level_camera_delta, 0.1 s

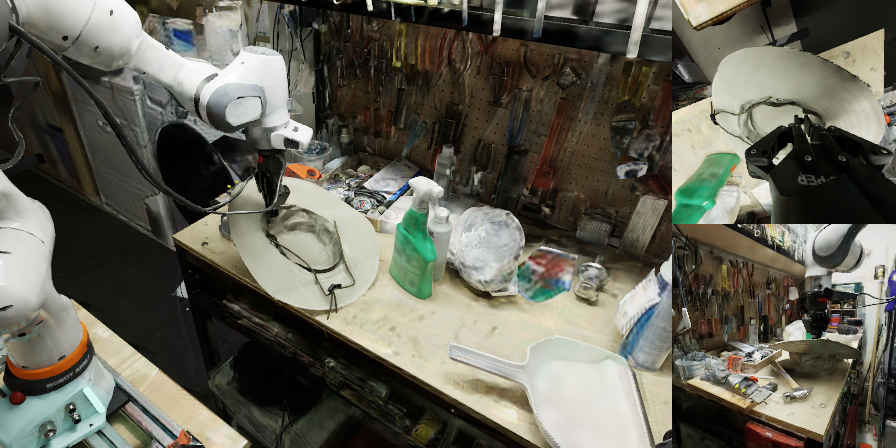R -141 563 853, -3 100 1, -54 -2 84, 14. Camera 693, 0 58 82, 100 0 0

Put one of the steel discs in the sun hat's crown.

R533548491499506497486
